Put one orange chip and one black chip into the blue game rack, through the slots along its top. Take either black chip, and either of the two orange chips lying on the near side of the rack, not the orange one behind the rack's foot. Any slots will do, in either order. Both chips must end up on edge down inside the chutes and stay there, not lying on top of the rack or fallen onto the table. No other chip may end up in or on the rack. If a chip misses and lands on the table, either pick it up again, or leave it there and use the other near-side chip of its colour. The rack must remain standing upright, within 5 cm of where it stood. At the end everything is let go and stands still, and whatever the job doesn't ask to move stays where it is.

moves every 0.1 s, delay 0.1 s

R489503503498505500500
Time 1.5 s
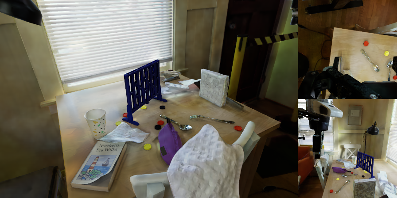C528 R633529426489597478421478443088e682446330

R479506506496509501500
R465510510494515501492
R456512514492518501492
R458511515492517500493
R457512518492517499495
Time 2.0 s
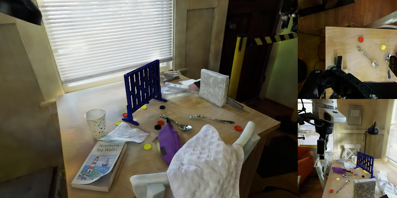C528 R623533427483595474414472457080e678444336

R456512520492518499495
R456512519492518500500
R455514519492518500495
R455515519492518500495
R454516519492518500500
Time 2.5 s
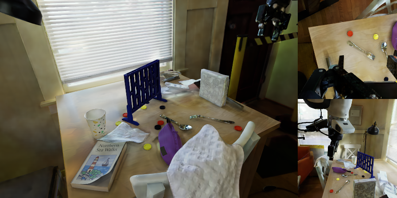C528 R609538431477592469408469476072e670441346

R453518520492518500495
R453519520492518500495
R453520520492518500500
R465514516494513500500
R465514516494513500495
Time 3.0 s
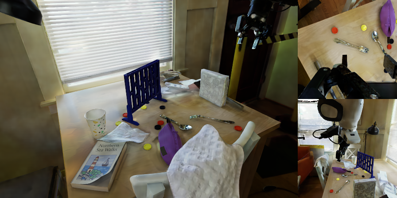C528 R593546436469589466406467498064e661440357

R462515516494515500495
R457517518493517500500
R465515515495513500500
R464517515494513500500
R462519516494514500500
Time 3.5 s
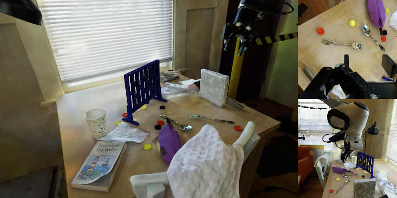C528 R581552439463586465407467516059e653441366

R457521518493516500500
R464517515495513500500
R463519515494513500500
R461520516494514500500
R458522518493516500500
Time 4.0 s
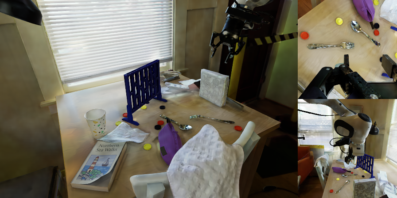C528 R569560443457583466411468533059e644443373

R465518515494513500500
R464521515494514500500
R462522516494515500500
R458524517493517501500
R465519515495513501500
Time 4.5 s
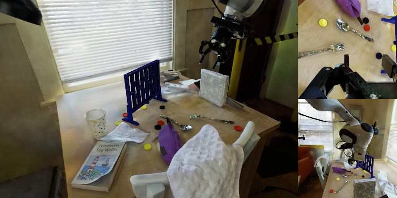C528 R557568447451581467418470549059e636447380

R464521515494513500500
R463522516494515500500
R458525517493517501500
R467520514494513501500
R466522514494514501500
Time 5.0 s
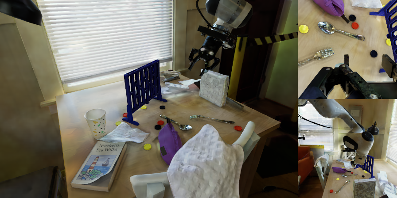C528 R545577450445578470428474564059e627453386

R464524516493515501500
R460526517493517501500
R458529516492518501500
R457532516492519501500
R460531516492519501500
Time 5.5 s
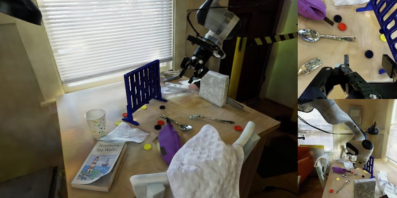C528 R534586454439575475441479578059e620461392

R460532516492519501500
R460532517491520501500
R464528516492518501500
R464530516492519501500
R464532516491521501500
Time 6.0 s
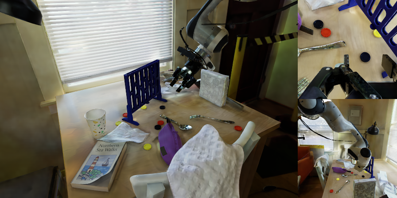C528 R522598457434572481460487591059e611471397

R468528514492519501500
R469530512493517501500
R471529512493516502500
R473527512494515502500
R477523511495513502500
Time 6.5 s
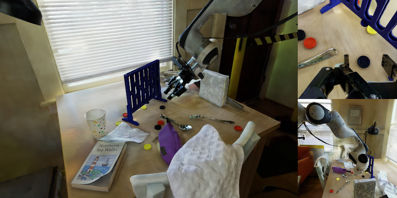C528 R513610459430571489479495598059e605481400

R480520510497509501500
R483515509498506501500
R485512508498505501500
R486509508499504501500
R488508507499504501500
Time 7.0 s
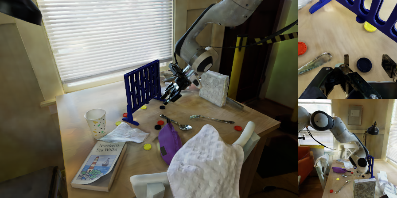C528 R509618460429570491486498599059e602488402

R488507506499504501500
R489507505499503500500
R489507505499503500500
R490505505499503500500
R492503504
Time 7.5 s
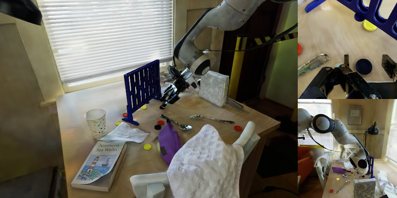C528 R507621461429570492487499599059e601492403

R493500504
R494499504
R494498504
R495498504
R496498503
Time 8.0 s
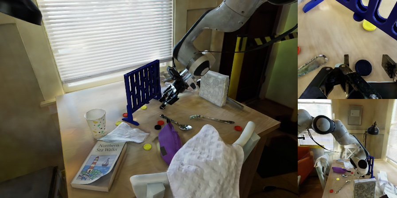C528 R506621462429570492488499599059e600493403

R497499501
hold
hold
hold
hold
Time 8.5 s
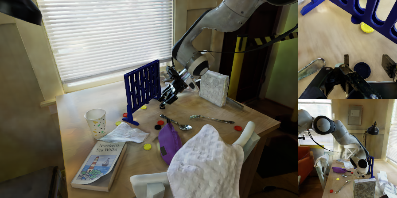C528 R505621462429570493490499599059e600493403

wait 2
R504503501
R507506501
R507506501
R508508501500499499500
R509508501
R508506501
R507505501
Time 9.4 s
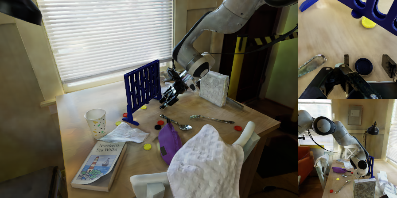C528 R506624462429570493491501600059e600494403

R507504500
R506504500
R506504500500498500500
R506504500
R505503500
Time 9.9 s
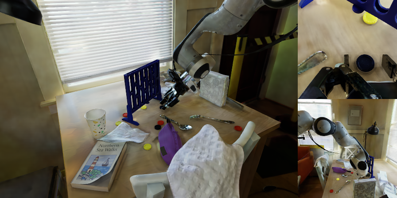C528 R507625461430571493491501600059e599495404

R504503501
R504503501
R504503501
R504503501
R504503501
R504503501
R504503501
R503503500
R503503499
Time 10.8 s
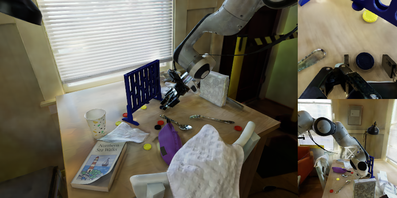C528 R508626462430571492490501600059e600495404

R502503499
R502503499
R501503499
R501503499
R501503499
R501501499
R501499499
R501499499500500499460
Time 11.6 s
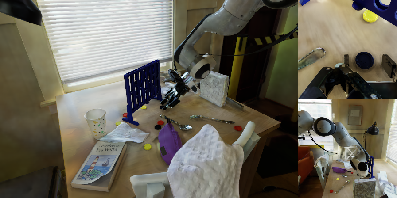C528 R508626462429570492489501599059e600495404

R501499499500500499460
R501499499500500499460
R501500496500500499460
R501498494500500498463
R500499493500500498471
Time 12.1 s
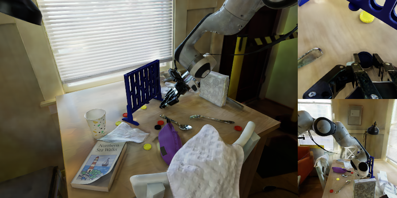C528 R508625463429570492490500599029e600495405

R500499493500500498471
R501499493500500498471
R501499493
R500499493
R501499493
R501499493
R504485492503496497490
R508471491506493497490
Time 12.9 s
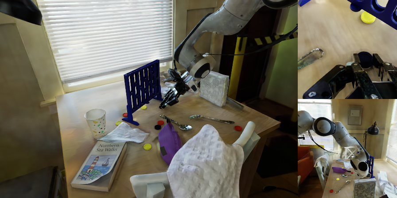C528 R508625462429570492489500599029e600495404

R509459491511488496490
R509448493515485496490
R509445494517482495490
R509446494518481495490
R508450494519480495490
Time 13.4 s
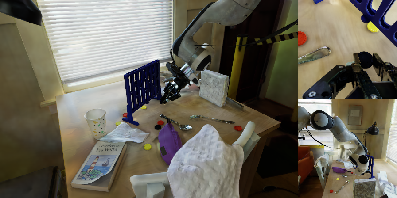C528 R509615460434575491472487595029e601486400

R508453494519480495490
R507455494519480495490
R506455495519480495490
R505455496519480496490
R504454497519480496490
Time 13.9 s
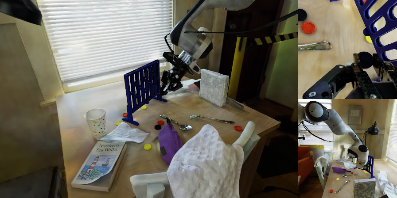C528 R509600459442582493445467577029e603475392

R503455498519479496490
R502455498519479496490
R501456499519480496490
R501457499519480496490
R500458499519480496490
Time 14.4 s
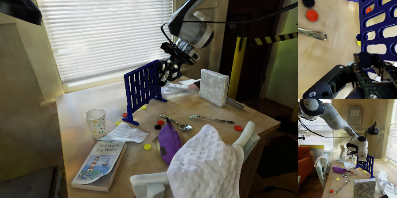C528 R508588458448585498427457553029e605469387

R500459500519480496490
R499460500519479496490
R499461501519479496490
R498463501519479496490
R498464502519480496490
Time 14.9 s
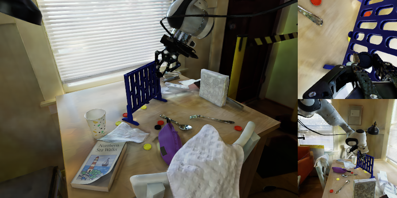C528 R506576458453588505414453521029e607464382

R497465502519480496490
R496466502519480496490
R496468503519479496490
R496469503519479496490
R496471504519479496490
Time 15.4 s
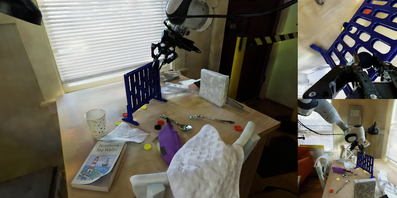C528 R502567459456589514410457487029e608461378

R495473505519479496490
R495475505519479496490
R494476505519479496490
R494479505519479496490
R494480506519479496490
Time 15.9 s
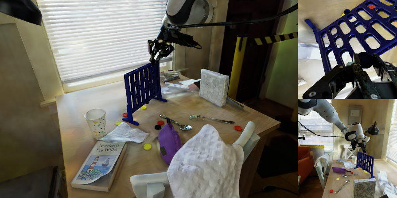C528 R499561460456587523416470455029e608460376

R494483506519479496490
R494485507519479496490
R493489507519479496490
R491493506519479496490
R491497506515484497490
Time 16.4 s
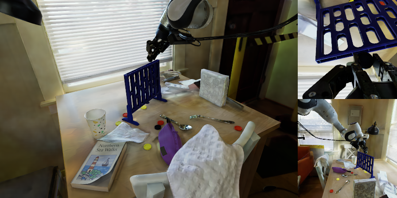C528 R496558462455584531430488429029e607461376

R492500507510489498490
R493501509507493500490
R492500510505495500490
R491499511504496501490
R490498511504497501490
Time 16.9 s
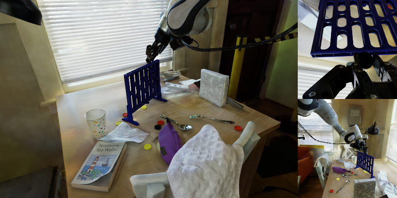C528 R495561462454582534439498420029e606462376

R491496511503497502490
R492494510503498502490
R493492509502499502490
R493491509
R493491508
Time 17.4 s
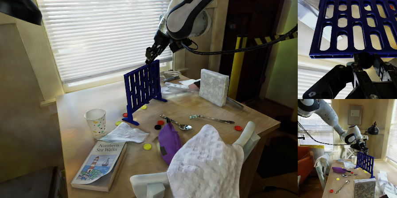C528 R494563462453582534440499420029e605463377

R493491508
R494492507
R496495506
R498498503
hold
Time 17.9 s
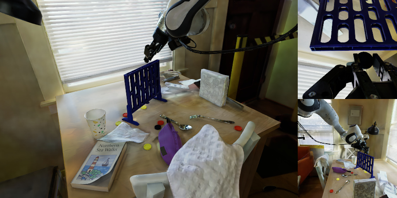C528 R492560465452580535441500419029e605464378

hold
R501501498
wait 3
R502501500
R502502500
R503503501
R503504501
R503504500
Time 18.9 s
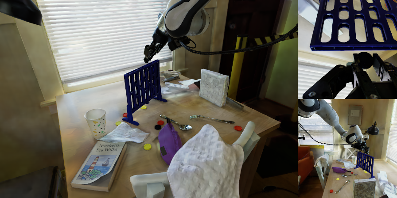C528 R492560465452580535441500419029e605464378

R502503499
R502502499
R502501498
R502501499
R502501499
R502501499
R502500499
hold
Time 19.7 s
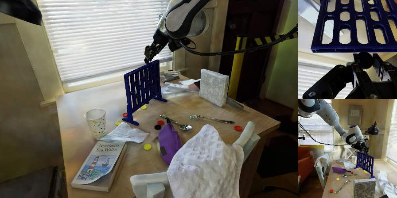C528 R493561465452580535441500419029e605464379

hold
hold
hold
R501499498
R501499498
R501499498
R501498498
R501498499
R501498499
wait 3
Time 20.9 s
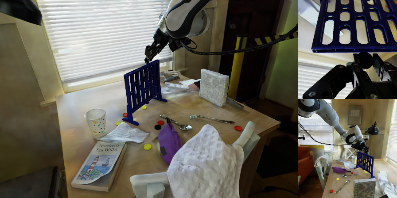C528 R493561465452580535441500419029e605464378

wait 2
R499502500499500499490
R499504500
R499506500
R498508500
R498507500
R498506501
R498505502
R498505502
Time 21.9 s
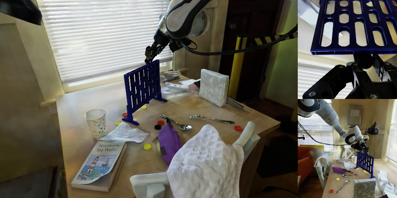C528 R493562464452581534441499419029e605464378

R498505502
R498505502
R498504502
R498504502
R498502502
R499500501
R499498501
R500496500500500500490
R499496501
R498496502
R498496502
R498496502
R498496502
R498496502
R499496502
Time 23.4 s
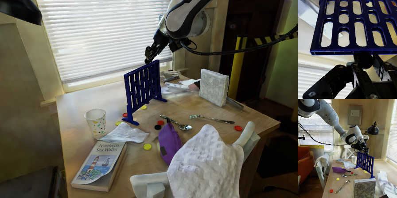C528 R493562464452581534441499419029e605464378

R500497502
R501499502
hold
hold
hold
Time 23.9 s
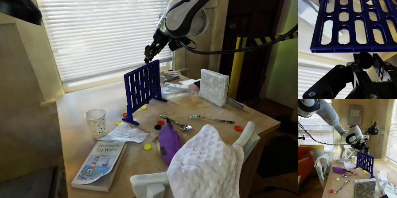C528 R493561465452581534441499419029e605464378

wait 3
R500502500
R500504500
R501506500500500499490
R501507500
R500506500
R500504500
R500503500
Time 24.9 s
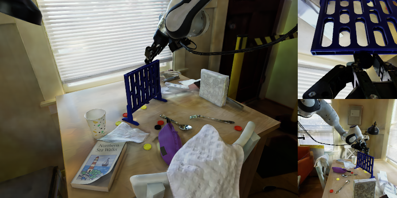C528 R493562465453581534441499419029e605464379

R500503500
R500503500
R500503500
R500503500
R500503500
R500502500
R500500500
R500498500
R500495500
R499496501
R498496501
R498496501
R498496501
R498496501
R498495500
R498495500
R499496499
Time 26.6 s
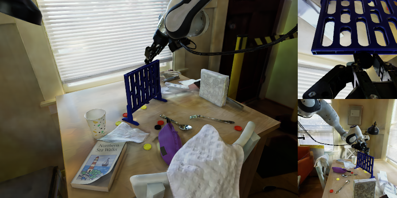C528 R493562465453581534441500419029e604465379

R499497499
hold
hold
hold
hold
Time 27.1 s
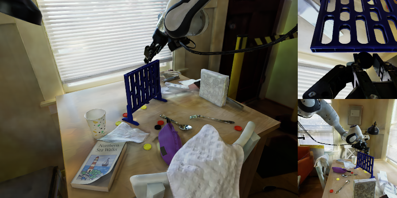C528 R492561465453581534441500419029e604465379

R501501499
R501503499
R502505499
R502507499
R502507499
R502506499
R501505499
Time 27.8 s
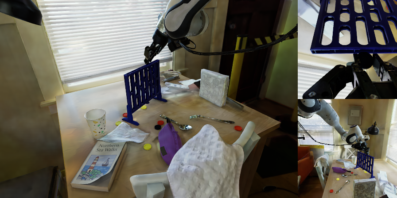C528 R493562465453581534441500419029e604465379

R501504499
R501503499
R501502499
hold
hold
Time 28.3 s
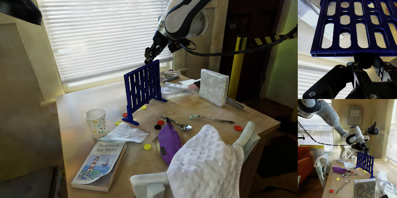C528 R493563465454582534441500419029e604465379

hold
hold
hold
hold
hold
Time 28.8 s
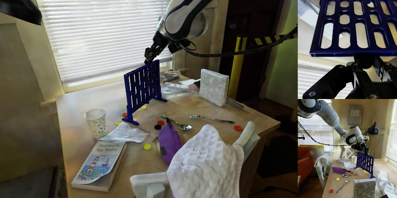C528 R493563465453581534441500419029e604465379

hold
hold
hold
R500499499500500499514
R500499500500500499512
R500499500500500499512
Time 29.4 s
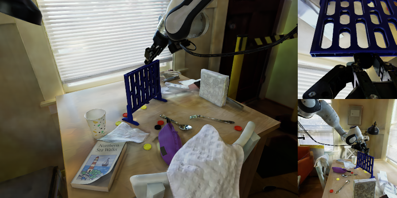C528 R493563465453581534441500419034e604465379

R500499500500500499506
hold
hold
hold
hold
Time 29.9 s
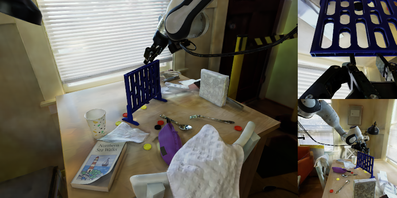C528 R493563465453581535441500419041e604465379

hold
hold
hold
R512499492498501499500
R524498483
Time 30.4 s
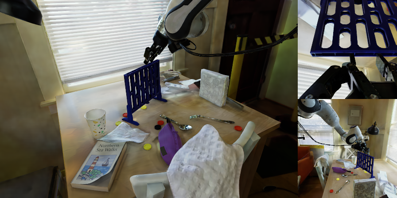C528 R493563465454582534441500419041e605464378

R536500475494502495506
R545501469491502492506
R547501467490502491505
R549503468489503490500
R550506468488503489500
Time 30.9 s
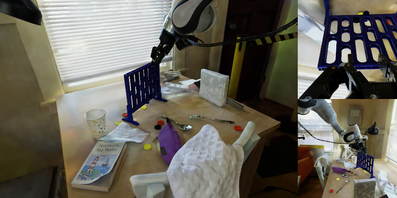C528 R504564458461588528439498421047e609459375

R550509468488503488500
R549512469488503488506
R548514470489503488506
R547515471489503489506
R535512478492503492500
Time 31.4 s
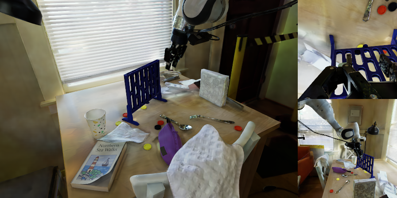C528 R521568448476596514435496424052e617453372

R534513479492503492500
R536514478492503491500
R540517476491503490500
R532513481493502493500
R532514481493502493500
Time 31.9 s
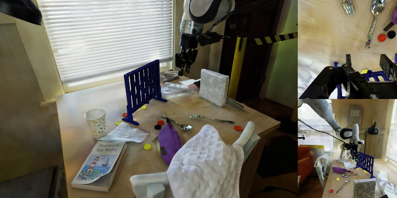C528 R534573441489599503432495427053e620451371

R534516480492502492500
R538519478490503491500
R531516484493502493500
R531517485492503493500
R532519483492503492500
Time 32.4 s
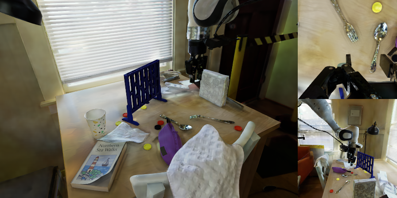C528 R547580433502600491430495429053e621450372

R536523481490503491500
R527520486493503493500
R527523487492503493500
R528526486491503492500
R531531483490504491500
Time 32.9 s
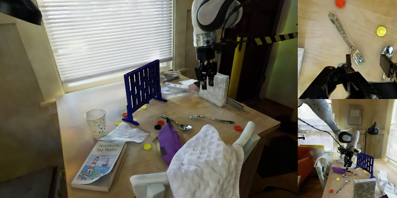C528 R559585427512597481427495431053e621451373

R523527487492503493500
R522529487491503493500
R523531486490503492500
R526534484488504491500
R518529489491503493500
